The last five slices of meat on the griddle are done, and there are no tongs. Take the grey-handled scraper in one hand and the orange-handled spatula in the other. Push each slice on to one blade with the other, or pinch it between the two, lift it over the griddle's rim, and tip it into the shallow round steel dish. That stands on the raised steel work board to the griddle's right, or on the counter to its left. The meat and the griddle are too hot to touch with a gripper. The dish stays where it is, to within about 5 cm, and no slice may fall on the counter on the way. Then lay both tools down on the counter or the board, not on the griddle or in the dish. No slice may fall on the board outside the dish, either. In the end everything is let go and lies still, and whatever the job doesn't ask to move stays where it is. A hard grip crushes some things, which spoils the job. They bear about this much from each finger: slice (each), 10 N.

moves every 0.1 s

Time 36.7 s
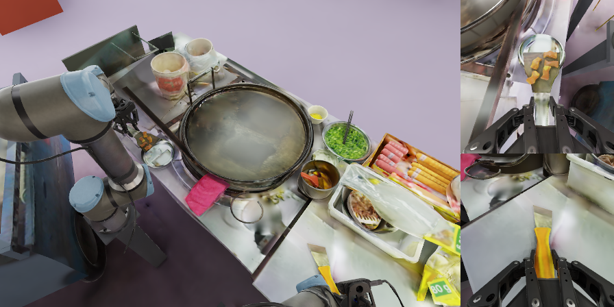C555 R583732277491586551599500516043 L389727433523596486445501417036

R500500500500500500526 L503501499507500511490
R500500500500500500521 L503500499509501514490
R500499500500500500510 L505496498512501517490
R500497500 L505492497513500518490
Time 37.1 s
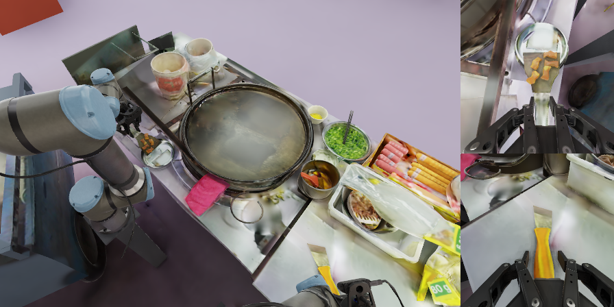C555 R583732277491586551599500516066 L391727433506600497444501417036

R500490500 L506489496513500518490
R501483500 L506488496512500517490
R501469499500500499507 L504487498510500514490
R502459497500500500507 L503487499509500513490
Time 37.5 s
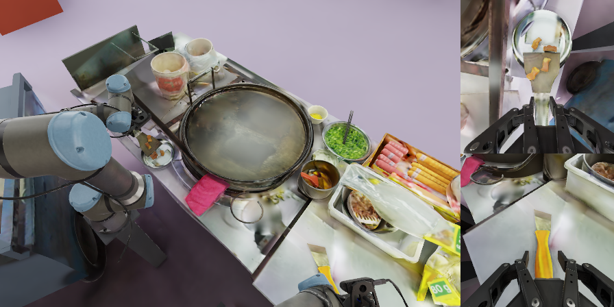C555 R583725277491586551599500516069 L392723432486598511444501417036

R502449495500500499517 L500487500507500510490
R502447494500500500510 L499487501505500508490
R501457495500500499514 L495486504503500503490
R502469496 L493486506500500500490
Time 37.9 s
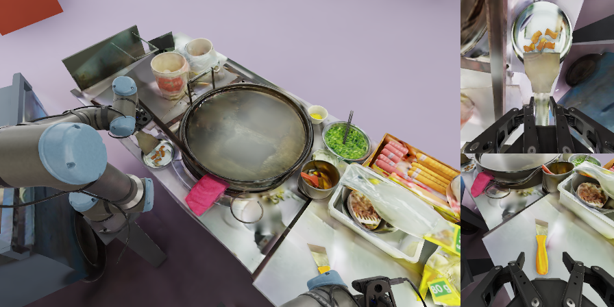C555 R583709275491586551599500516085 L392718432478596516444501417036

R501486498 L488486509497500495490
R501493499 L486486511495500492490
L486488510495500492490
L490491508496500494490
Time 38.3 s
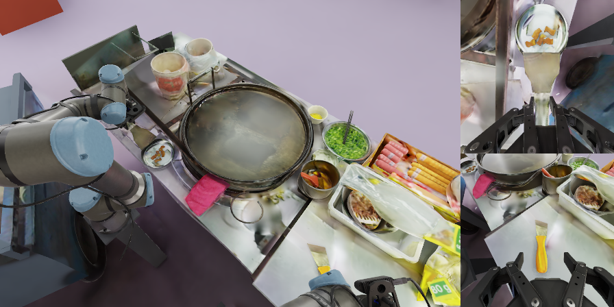C555 R583706275492586551599500516087 L387714435486598511444501417036

L495496504498500497490
L498498502
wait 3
L498502504499500499490
L496504507498501497490
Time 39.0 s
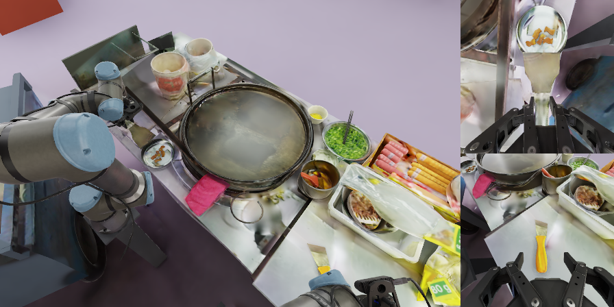C555 R584706275492586551599500516087 L386714437488599509444501417036

L491510516495503494490
L488514521494504492490
L483521529491505489490
L481524532489506487490
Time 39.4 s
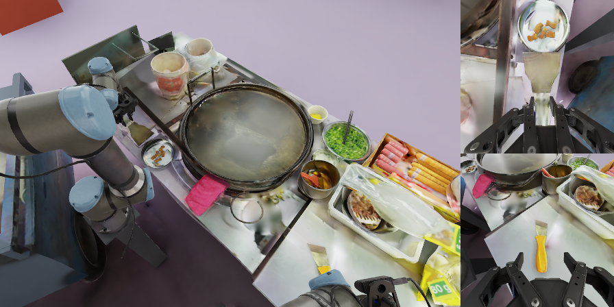C555 R584706275492586551599500516087 L381720444500600501440500420036

L481527532489506486490
L483529529489505487490
L488531521491503489490
L490532517492503490490
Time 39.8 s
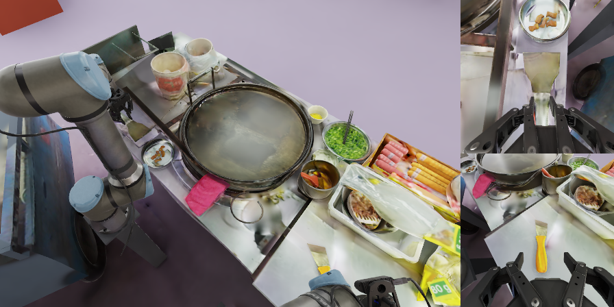C555 R584706275492586551599500516087 L376730454515598488435500424036

L495529509495501493490
L497526506496501495490
L499519502497500498490
L499515502
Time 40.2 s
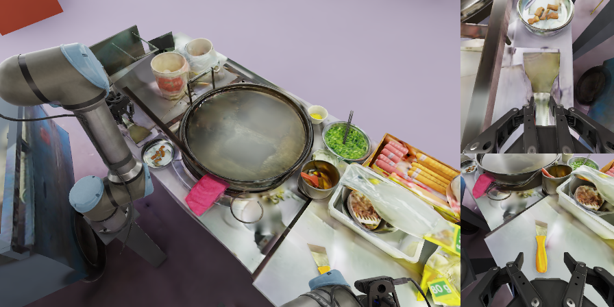C555 R584706275492586551599500516087 L375739456520596483434500425036

L499508501
L500505501
L500502499
hold
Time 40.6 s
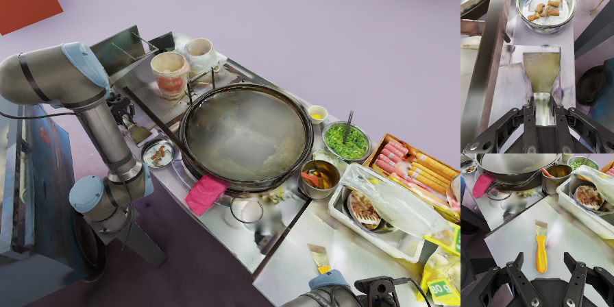C555 R584706275492586551599500516087 L374740456520596482434500424036

hold
hold
hold
L500500500500500500515
L500500500500500499515
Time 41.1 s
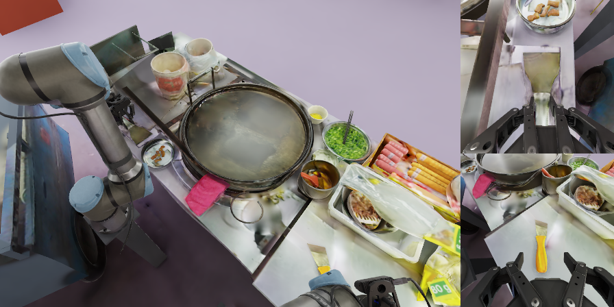C555 R584706275492586551599500516087 L374740456520596482434500424038

L500500500500500499526
L500500500500500500522
L500499501500500500511
L500497501
